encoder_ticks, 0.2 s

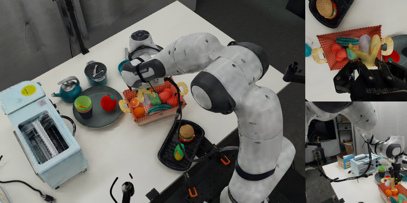R joints 5 21 -7 -116 4 139 23, 600 -20 160, 0 1 -100, 46 89 1, 44. Camera -29 460 1233, 43 -37 -83, -66 -75 0
2103,2286,1967,726,2099,3626,2308,44

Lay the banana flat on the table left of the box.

2111,2269,1961,712,2090,3620,2324,4
